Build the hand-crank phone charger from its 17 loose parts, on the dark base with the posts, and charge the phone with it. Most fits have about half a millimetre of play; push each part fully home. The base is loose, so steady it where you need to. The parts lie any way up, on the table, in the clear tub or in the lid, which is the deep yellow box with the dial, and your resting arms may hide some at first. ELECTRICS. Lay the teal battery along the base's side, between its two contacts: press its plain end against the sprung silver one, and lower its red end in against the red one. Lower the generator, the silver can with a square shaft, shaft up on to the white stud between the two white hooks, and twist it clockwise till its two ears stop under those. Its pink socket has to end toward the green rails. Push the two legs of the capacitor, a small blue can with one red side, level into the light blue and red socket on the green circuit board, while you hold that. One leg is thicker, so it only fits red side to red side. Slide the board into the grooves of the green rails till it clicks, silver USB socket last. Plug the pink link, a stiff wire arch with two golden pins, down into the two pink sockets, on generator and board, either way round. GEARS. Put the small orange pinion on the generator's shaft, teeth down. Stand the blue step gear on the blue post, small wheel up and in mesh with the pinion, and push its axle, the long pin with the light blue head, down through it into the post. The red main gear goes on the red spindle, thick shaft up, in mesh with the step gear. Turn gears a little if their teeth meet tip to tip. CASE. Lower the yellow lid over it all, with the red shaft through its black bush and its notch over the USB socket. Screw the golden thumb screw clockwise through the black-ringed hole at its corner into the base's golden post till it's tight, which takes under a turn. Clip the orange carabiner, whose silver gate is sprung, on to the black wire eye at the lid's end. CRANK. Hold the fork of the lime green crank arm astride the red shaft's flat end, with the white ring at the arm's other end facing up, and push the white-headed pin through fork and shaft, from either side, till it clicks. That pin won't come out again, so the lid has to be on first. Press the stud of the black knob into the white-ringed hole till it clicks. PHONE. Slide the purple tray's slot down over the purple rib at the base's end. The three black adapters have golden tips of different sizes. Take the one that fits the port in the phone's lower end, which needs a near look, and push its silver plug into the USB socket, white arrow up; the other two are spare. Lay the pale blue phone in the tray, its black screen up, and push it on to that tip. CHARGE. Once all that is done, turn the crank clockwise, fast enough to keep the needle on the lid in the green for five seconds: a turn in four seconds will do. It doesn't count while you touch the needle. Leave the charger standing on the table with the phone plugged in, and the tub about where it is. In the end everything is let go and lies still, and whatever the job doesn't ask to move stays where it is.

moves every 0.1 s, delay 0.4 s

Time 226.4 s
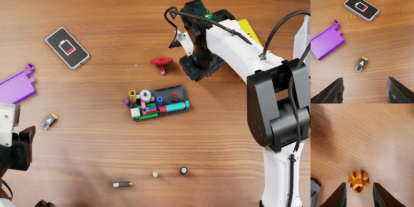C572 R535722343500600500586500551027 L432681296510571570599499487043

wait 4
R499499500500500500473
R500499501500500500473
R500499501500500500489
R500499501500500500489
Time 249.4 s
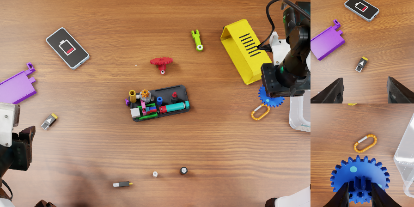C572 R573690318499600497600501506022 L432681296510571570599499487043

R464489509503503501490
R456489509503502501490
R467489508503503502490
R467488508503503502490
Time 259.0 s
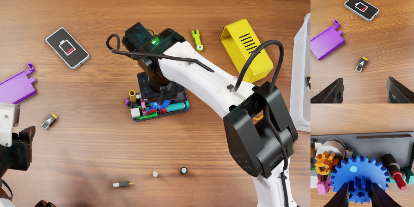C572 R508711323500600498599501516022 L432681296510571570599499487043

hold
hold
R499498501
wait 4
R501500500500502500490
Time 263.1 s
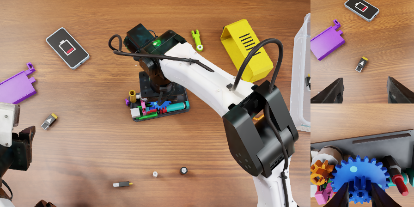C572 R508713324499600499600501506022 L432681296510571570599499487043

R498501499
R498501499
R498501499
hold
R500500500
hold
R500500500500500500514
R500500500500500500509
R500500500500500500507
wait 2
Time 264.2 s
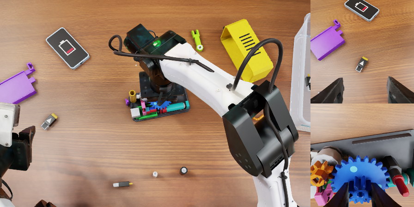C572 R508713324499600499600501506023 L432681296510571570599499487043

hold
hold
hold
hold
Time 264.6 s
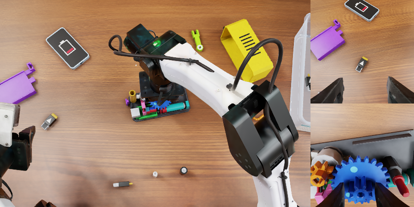C572 R508713324499600499600501506031 L432681296510571570599499487043

R499488502501500501500
R497476504502500502500
R498473503501500501500
R498473502501500501500
R497479502
R496484504503500502500
R496485505503500503500
R496485505503500503500
R496485505503500503500
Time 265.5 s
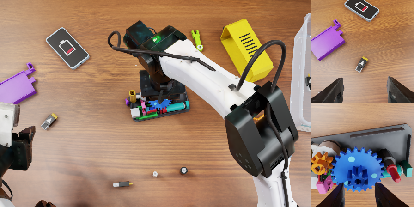C572 R509710323501600497600499506031 L432681296510571570599499487043

R496485505503500503500
R496487504503500503500
R497490502502500502500
R499495501
hold
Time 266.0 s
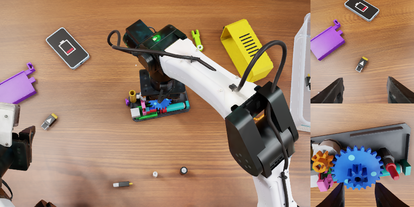C572 R508709323501600497600500506031 L432681296510571570599499487043

hold
hold
R514500494504496501500 L488507497497501501494
R528498489508493502500 L475514494494502502494
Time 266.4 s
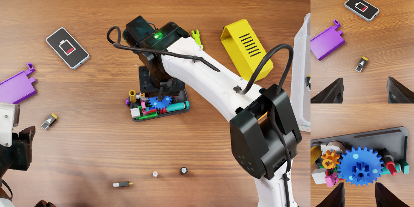C572 R508706324499600500600501506031 L432681296510571570599499487043

R535499485508491501500 L473515494494503503500
R539498487508490500500 L472514494495506505495
R540502488509488499500 L471514494495507506495
R539504487509488498500 L471514494495508507500
R539502488510487498500 L469517493494508506494
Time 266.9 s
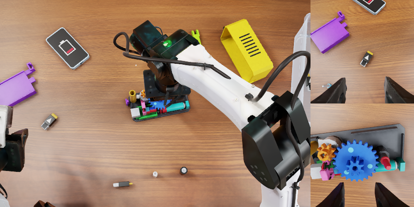C572 R511704321494600505599505509031 L427686294509575566599497490038

R540502487510487499500 L465519492493507507495
R537503487509488498500 L466516493494507508500
R538503486510487499500 L468519494494506507500
R540503485511485500500 L468521495493506507500
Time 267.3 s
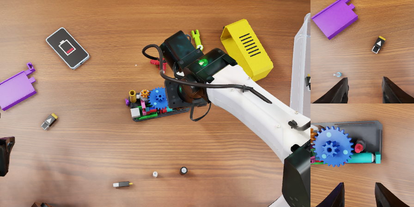C572 R521700318488598517598509519031 L418693291511580559599495487032

R534505485507487499500 L475518496494505506500
R531504485508485500500 L488517500496504504500
R531505484509484501500 L497517505498503503500
R528507484507486501500 L503517504
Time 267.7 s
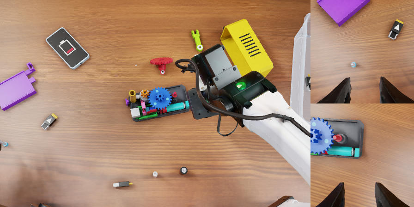C572 R533697315483594530595508529031 L409700289512584552599497483028

R525505485507484501500 L508515500497501498500
R524507485507483502500 L507510498498500497500
R524507483506484502500 L504506499
R517505485506484502500 L505506499
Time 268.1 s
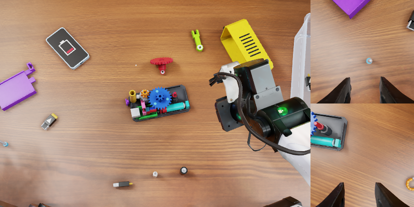C572 R546694312478589541592506538031 L403705290508586550598502480028

R510506487504485501500 L504506499
R506507489503486501500 L504506499
R505509491502488502500 L504504499
R503510491501490502500 L503502500
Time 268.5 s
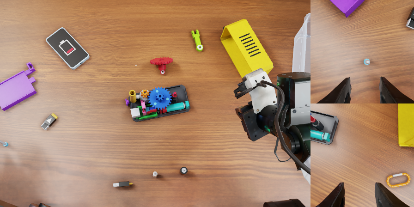C572 R556691309472583549589503546031 L404707290509587549598501479028

R502511491500491502500
R501510491499492502500
R502510492499493502500
R502509493500493502500
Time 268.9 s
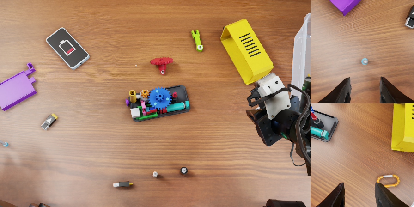C572 R561688308467578553584499554031 L405708290511587548598500479028

R500510494499494502500
R497511495498495502500
R496512495497496502500
R497512495496498502500
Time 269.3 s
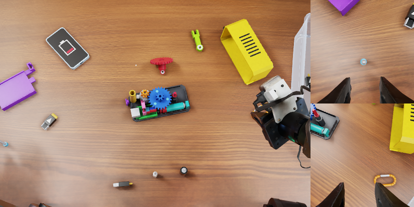C572 R563687307464577553582498558031 L405708290511587548598499479028

R497512495496498502500
R498512496496499503500
R498512496496499502500
R498510497497499502500
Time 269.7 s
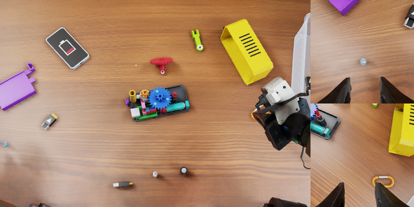C572 R563687307463576554580496560031 L405708290511587548598499479028

R499505499
R500502500
hold
hold
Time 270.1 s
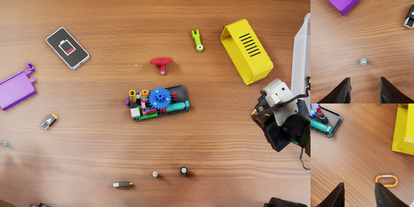C572 R563689306461576552579499561031 L405708290511587548598499479028

hold
L497503506500507501500
L494506512501514503500
L496509510501513502500
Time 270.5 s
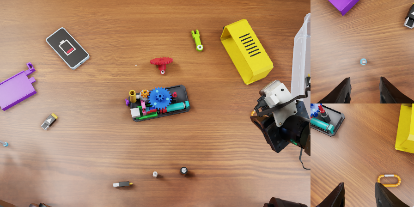C572 R563690305460576551579500561031 L405708290511587548598499479028

L497506508502509503500
L498502505502505502500
L499502505502503501500
L500504505
L502506505
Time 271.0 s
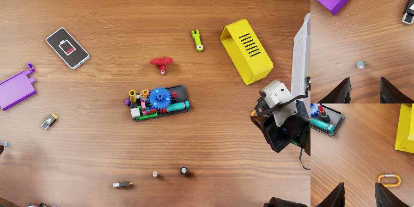C572 R563690305460576551579500561031 L406713292516587546596497471028

L504508504
L504507503
L503507504
L503507504
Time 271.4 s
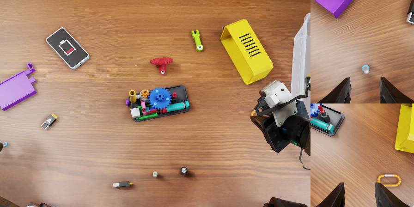C572 R563690305460576551579500561031 L405714293515587546595500469028

L504508505
L504506503
L503504502
L502502501
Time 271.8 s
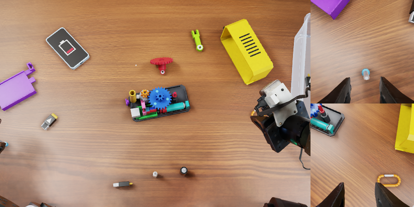C572 R563690305460576551579500561031 L406716294515587547594501467028

hold
hold
hold
hold
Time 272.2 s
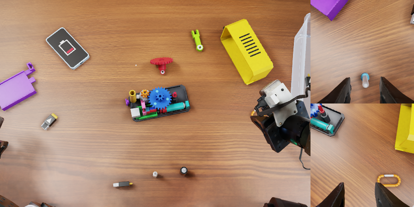C572 R563690305460576551579500561031 L406718295516587547594501467028

hold
L500500501500500500472
L500500501500500500472
L500499500500500500492
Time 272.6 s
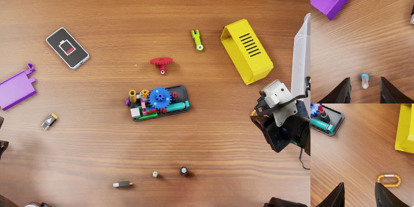C572 R563690305460576551579500561031 L406718295516587546595500468028

hold
hold
hold
hold
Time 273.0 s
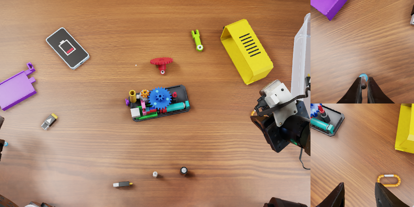C572 R563690305460576551579500561031 L407718295516587546595499468005

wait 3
R492500513501502505500 L500487505501499499496
R485499526503504510500 L501475509502498498496
R480501528500505514500 L498467513504497500496
R474501525498506518500 L501467523506494497496
R470499526498506521500 L510473528506492491496
R473500518497506519500 L513481525505492488496
R470500515494505521500 L517480525504490485496
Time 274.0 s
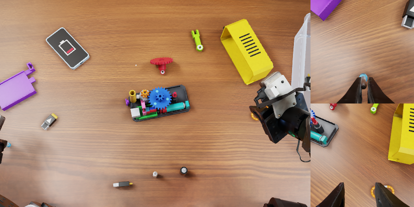C572 R562689313459571557580499560031 L409716295519587545595495468005

R466499517495504523500 L521478527503489483496
R472499512494503519500 L516481523503491486496
R469501507492502521500 L519481523501490483496
R463498510493501523500 L523480524500490481496
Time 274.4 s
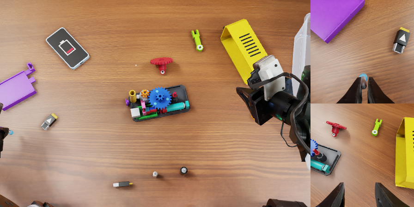C572 R554688323451561562582509557031 L412710302524584549596489473005

R456497509492499526500 L530477527499490478496
R456500504488498527500 L532477526498489476496
R456499498486496527500 L533476524496489475496
R456499495485495527500 L533476522495489474496
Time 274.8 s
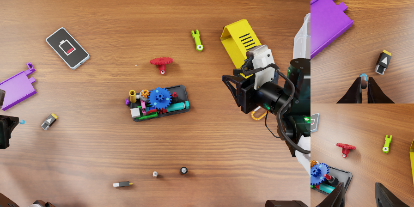C572 R545686330441549564580523555031 L420707308533579552594473481005

R456498490484494526500 L533475520493490474496
R457499487483492525500 L534475518492491474496
R459499483482491524500 L535475516491492475496
R461500480481490523500 L536475514490493475496
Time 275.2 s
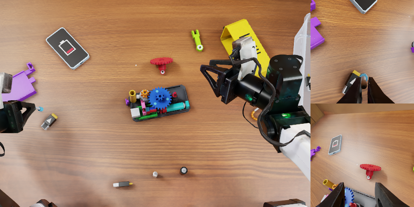C572 R532684334428533561569543558031 L431702315546572552587452490005

R463501476480488521500 L535475512488494476496
R464501474480487520500 L535474512487495476496
R466500471480486518500 L535474510486496477496
R468501469479485517500 L535475507485496477496
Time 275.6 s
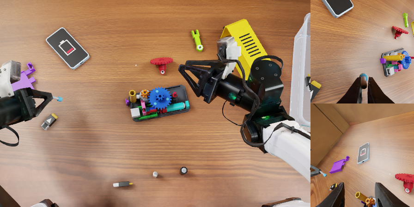C572 R518681331416516552550563560031 L443696319559564549573432501005

R471501467479484515500 L534475505484497478496
R472502466478483514500 L534475503483497479496
R472502477482488510500 L534475502483498480496
R472502489485493505500 L533475500482499480496
